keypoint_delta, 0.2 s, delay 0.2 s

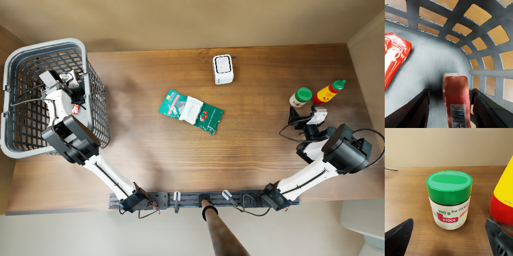R 497 859 353, -5 19 98, 100 2 5, 98. L -481 843 442, 16 81 56, 85 -41 34, 51. Camera 905, -1 96 29, 100 2 0

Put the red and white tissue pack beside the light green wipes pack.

R500500500504500500495500500 L500501500496502498504497502
